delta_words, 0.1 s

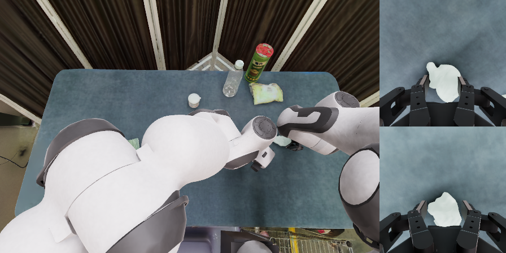R 432 819 272, -1 100 -1, -30 -2 -95, 55. L 203 829 202, 0 100 0, -66 0 -75, 43. Camera 851, 1 93 37, 100 -1 0

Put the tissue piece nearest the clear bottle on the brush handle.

R right 4 down 8 away 4 tipaway 1 ccw 1 tipright 1 open 18 L up 3 near 1 tipaway 0 close 40
